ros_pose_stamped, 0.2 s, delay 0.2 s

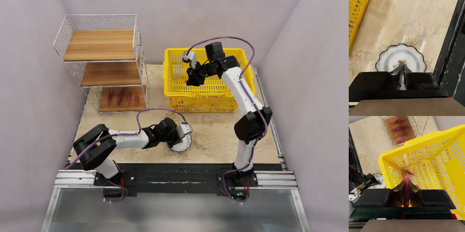R 414 -57 258, 23 75 -62, 95 -30 -1, 13. L 194 -21 43, 25 -71 -65, -94 -35 2, 4. Camera -162 17 957, 48 -1 -88, 0 -100 1
right_pose: {position: {x: 0.4139, y: -0.0566, z: 0.2581}, orientation: {x: -0.729, y: -0.530, z: -0.348, w: 0.259}}
right_gripper: {position: 0.0133}
left_pose: {position: {x: 0.1939, y: -0.0211, z: 0.0425}, orientation: {x: 0.750, y: -0.514, z: 0.336, w: 0.245}}
left_gripper: {position: 0.0045}

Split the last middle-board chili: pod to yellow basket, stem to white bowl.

right_pose: {position: {x: 0.4527, y: -0.0851, z: 0.1999}, orientation: {x: -0.756, y: -0.534, z: -0.303, w: 0.225}}
right_gripper: {position: 0.0124}
left_pose: {position: {x: 0.1949, y: -0.0221, z: 0.0334}, orientation: {x: 0.754, y: -0.503, z: 0.352, w: 0.235}}
left_gripper: {position: 0.0217}
